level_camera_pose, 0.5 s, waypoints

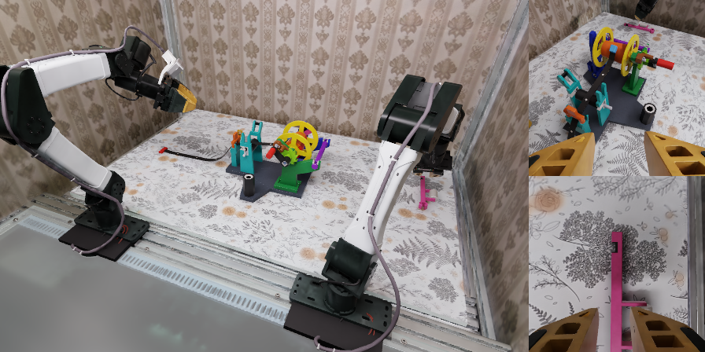R 481 528 761, 27 87 41, 93 -12 -36, 21. L -197 325 802, 90 43 9, 11 -4 -99, 35. Camera 598, 0 58 82, 100 0 0
R620632440527587541593488464021 L451581450590543509511496401035

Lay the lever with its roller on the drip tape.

R623634443531587539591485462022
